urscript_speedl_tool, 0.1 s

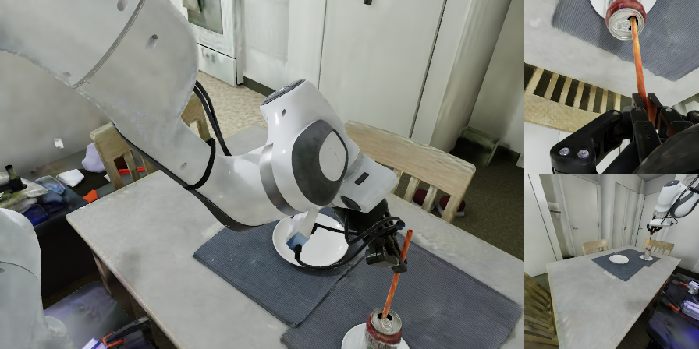R 221 511 437, 56 82 -15, 26 0 97, 8. Camera 783, 0 60 80, 100 0 0

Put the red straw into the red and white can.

speedl(in_tool([0.016, 0.004, 0.023, 0.00, 0.00, 0.00]), a=5)
rq_move(254)
